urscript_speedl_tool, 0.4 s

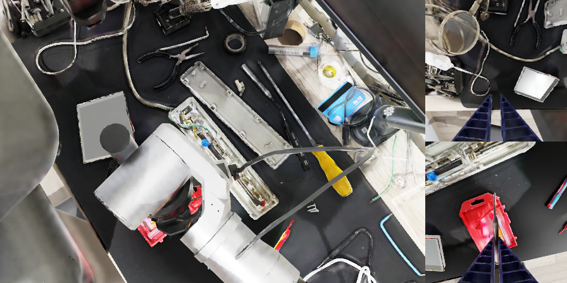R -71 873 111, 7 100 2, 32 0 -95, 8. L -217 797 421, 0 100 0, 57 0 -82, 15. Camera 951, 0 97 25, 100 0 0

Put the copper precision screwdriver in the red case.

speedl(in_tool([-0.035, -0.017, 0.043, -0.01, 0.03, 0.01]), a=5) # right
rq_move(255) # right
speedl(in_tool([0.000, 0.000, 0.000, 0.00, 0.00, 0.00]), a=5) # left
rq_move(221) # left
